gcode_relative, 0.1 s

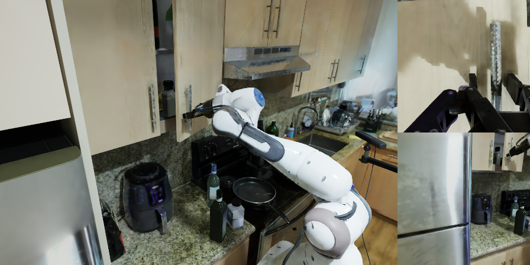R 515 -43 707, 91 17 -38, -18 98 0, 42. Camera -249 560 1019, 70 -61 -38, -65 -76 0

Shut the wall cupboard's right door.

G91 G1 X13.8 Y3.7 Z0.1 A-0.1 B0.0 C-1.2 S41.9
